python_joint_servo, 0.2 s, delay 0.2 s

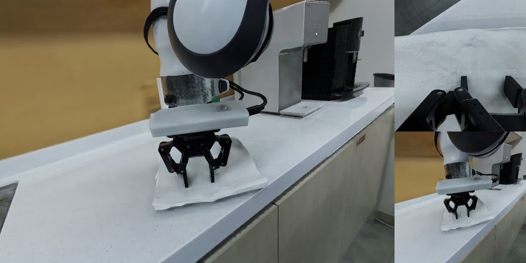R joints 11 23 11 -123 -10 148 61, 541 222 17, 5 0 -100, 52 85 3, 46. Camera 241 403 242, 80 -51 -32, -57 -81 -14
arm.servo_j([0.195, 0.398, 0.194, -2.138, -0.174, 2.579, 1.061])
arm.gripper.move(0.046)

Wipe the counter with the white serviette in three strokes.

arm.servo_j([0.051, 0.301, 0.196, -2.338, -0.126, 2.641, 0.888])
